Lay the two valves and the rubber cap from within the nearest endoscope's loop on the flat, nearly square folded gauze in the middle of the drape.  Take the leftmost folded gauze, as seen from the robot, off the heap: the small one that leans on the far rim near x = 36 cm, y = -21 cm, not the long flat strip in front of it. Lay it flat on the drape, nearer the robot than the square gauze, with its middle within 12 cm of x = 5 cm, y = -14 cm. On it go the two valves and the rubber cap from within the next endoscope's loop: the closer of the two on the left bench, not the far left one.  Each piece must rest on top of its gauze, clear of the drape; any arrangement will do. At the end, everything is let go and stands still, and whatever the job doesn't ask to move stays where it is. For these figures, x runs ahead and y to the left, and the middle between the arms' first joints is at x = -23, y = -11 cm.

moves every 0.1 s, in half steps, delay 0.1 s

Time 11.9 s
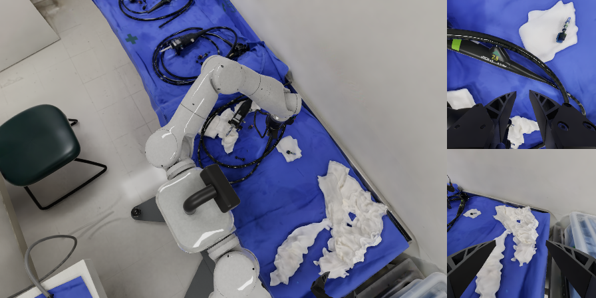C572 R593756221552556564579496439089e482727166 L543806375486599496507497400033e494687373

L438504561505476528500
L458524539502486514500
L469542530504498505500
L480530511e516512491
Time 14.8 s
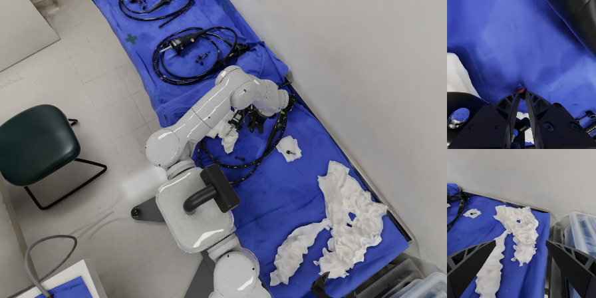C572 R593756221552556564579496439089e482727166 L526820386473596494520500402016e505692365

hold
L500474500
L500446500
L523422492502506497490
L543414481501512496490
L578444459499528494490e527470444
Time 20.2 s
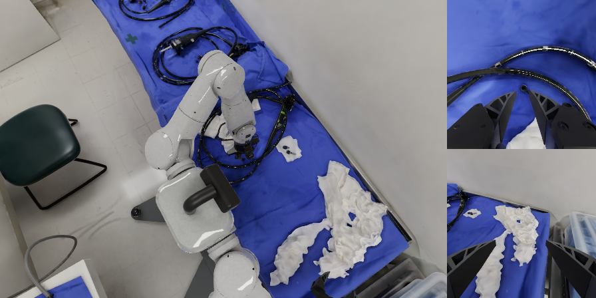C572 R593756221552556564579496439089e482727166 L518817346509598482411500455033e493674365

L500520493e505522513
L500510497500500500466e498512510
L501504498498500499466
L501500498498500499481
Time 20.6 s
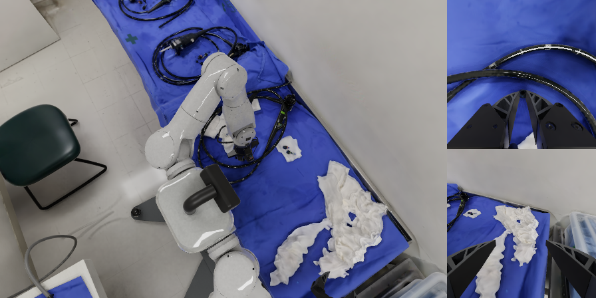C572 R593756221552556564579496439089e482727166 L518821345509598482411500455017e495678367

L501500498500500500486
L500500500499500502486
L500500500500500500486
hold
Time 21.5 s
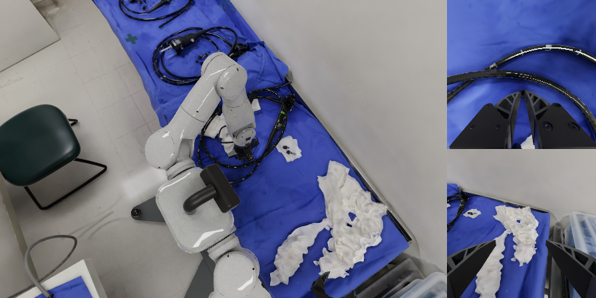C572 R593756221552556564579496439089e482727166 L518820345509598481411499455015e494677367

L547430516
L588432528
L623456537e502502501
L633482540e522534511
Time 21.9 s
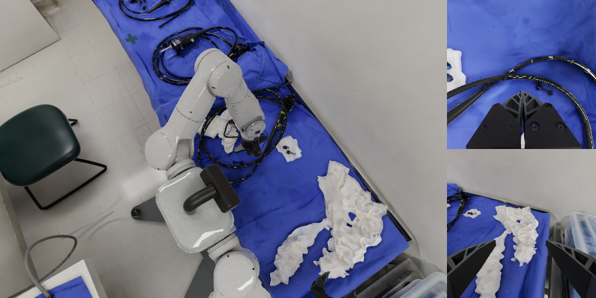C572 R593756221552556564579496439089e482727166 L529808348508598481411498455000e491670364

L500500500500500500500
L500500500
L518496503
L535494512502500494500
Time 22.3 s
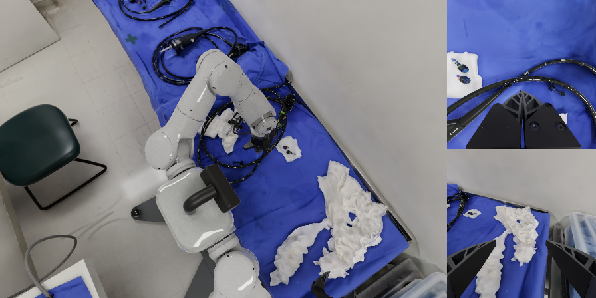C572 R593756221552556564579496439089e482727166 L537806350507598482411498455000e492673365

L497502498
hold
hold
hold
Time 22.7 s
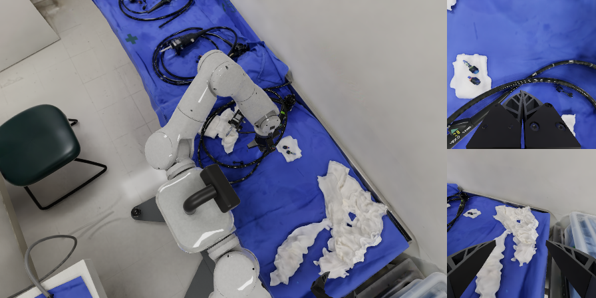C572 R593756221552556564579496439089e482727166 L539806351508598482410499455000e492673365

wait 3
L471502492500510500528
L443504484498520499528
L411504477498532499519
L396506474498542499500
L416516477499528502500e475502519
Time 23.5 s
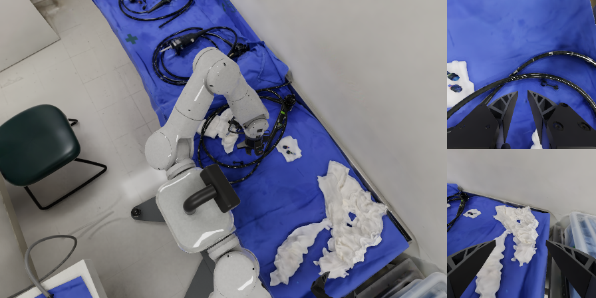C572 R593756221552556564579496439089e482727166 L525808347506598480403500474027e489671366

L445526488500512500500e484518526
L475518490
L487508494
hold
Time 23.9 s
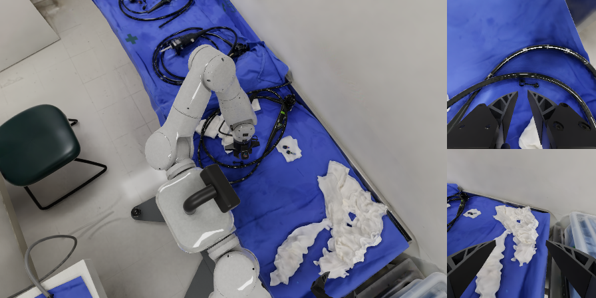C572 R593756221552556564579496439089e482727166 L515811345504598479401500484028e486672369

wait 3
L502516490500496500500
L506534477500494500500
L502540477
L498540482499498502500
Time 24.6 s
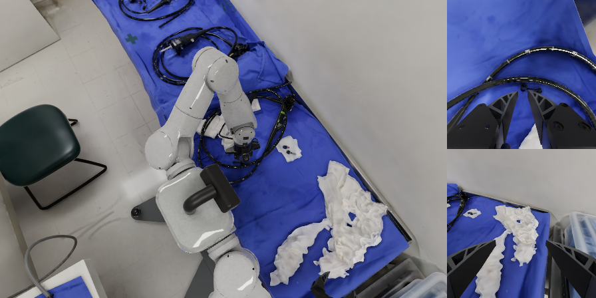C572 R593756221552556564579496439089e482727166 L517815342505598479402501481028e489675370

L498532489
L497522493
L500510497502500501472
L500504500502500501472
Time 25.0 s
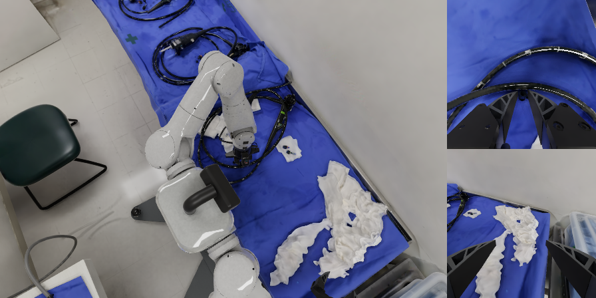C572 R593756221552556564579496439089e482727166 L516821340505598479402500480022e493680370

L501500498500500500485e494504508
L500500500500500500485e493504507
L498500499499500502485
hold
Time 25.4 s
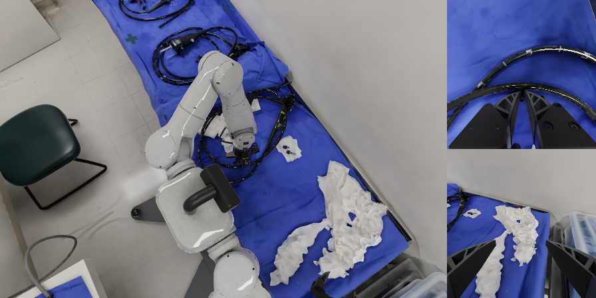C572 R593756221552556564579496439089e482727166 L517821340505598479402500480016e492681371

hold
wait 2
L500474500
L502450501
L536432515
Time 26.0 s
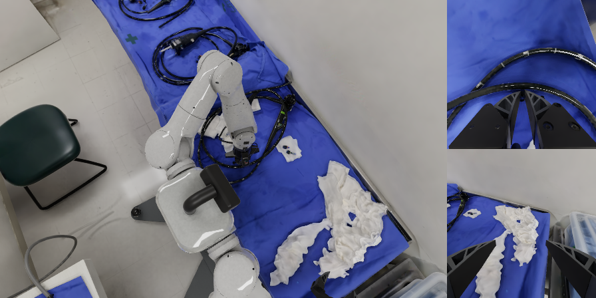C572 R593756221552556564579496439089e482727166 L516818340503598479402499480016e491679371

L565426529
L601450544502500494490e489490502
L616480550e513524509
L615496549
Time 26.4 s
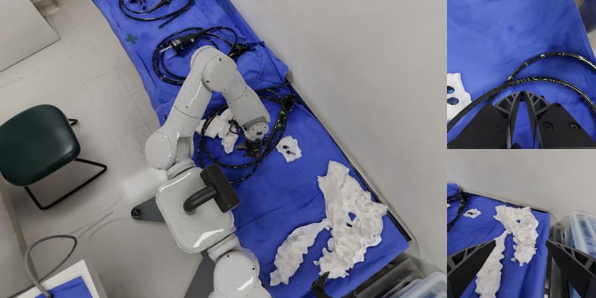C572 R593756221552556564579496439089e482727166 L530807346504598479402500480016e488673369

L610498545
L612498547
L612498547e544560497
L610500545e545568495
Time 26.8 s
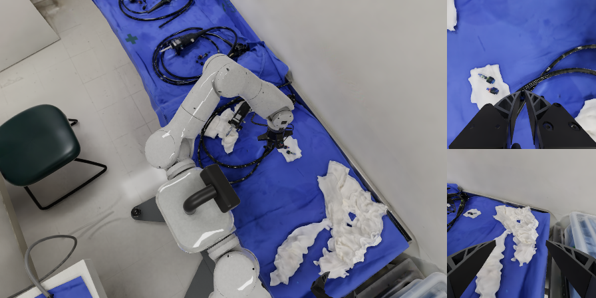C572 R593756221552556564579496439089e482727166 L553805356504598479402500480016e497682368

L611502544
L591528534
L569554524
L529564508
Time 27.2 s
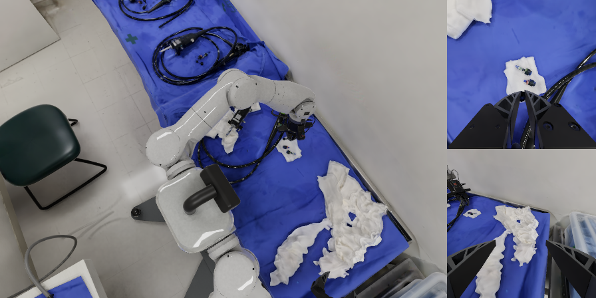C572 R593756221552556564579496439089e482727166 L574807365505598479402501480016e506696365

L507558497
L498542496
L498530499
L500514500500500500514
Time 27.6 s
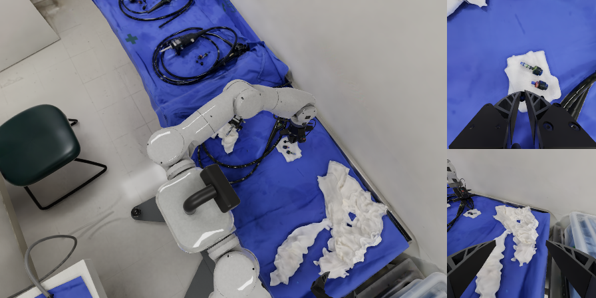C572 R593756221552556564579496439089e482727166 L576817365505598479402500480016e510707363

L500506500500500500509
L502500501500500500506
hold
hold
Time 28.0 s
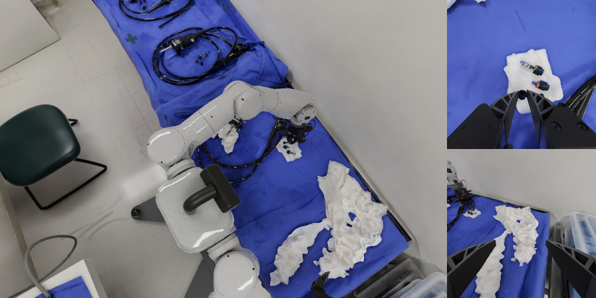C572 R593756221552556564579496439089e482727166 L576818366505598479402500479025e510708363

hold
hold
hold
hold
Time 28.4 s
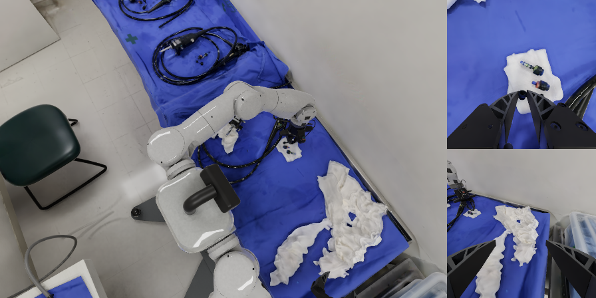C572 R593756221552556564579496439089e482727166 L576818366505598479402500480025e510708363

hold
hold
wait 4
L497470500
L497442500
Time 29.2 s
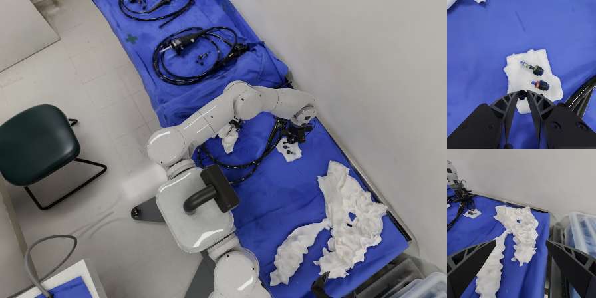C572 R593756221552556564579496439089e482727166 L576818365504598478402500480025e509707363

L486424520501490496510
L473424532499482492510
L461446541496466488505
L458468542495454482500
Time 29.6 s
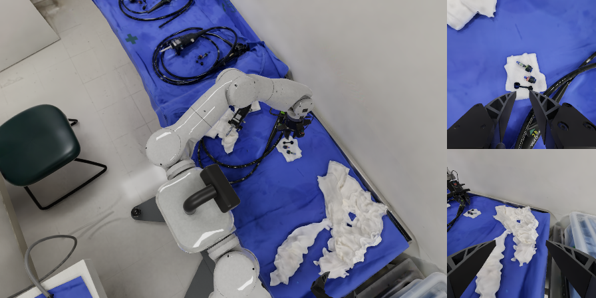C572 R593756221552556564579496439089e482727166 L571806368510597478405503470033e502695369

L446478543493452483500
L441476546493452483500
L440474551493452483500
L438476550493452483500
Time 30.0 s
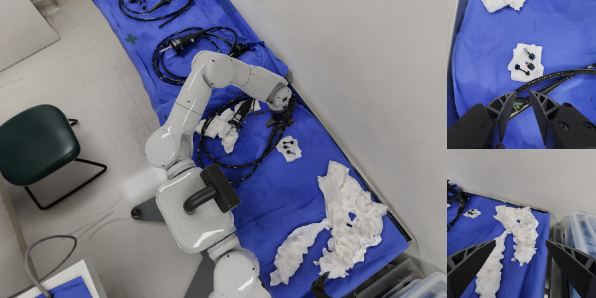C572 R593756221552556564579496439089e482727166 L561802377529594481421512439034e483687379

L438476550493452483500
L438476547493452483500
L442476547494452481500e365522525
L443478546492452480500e361536517
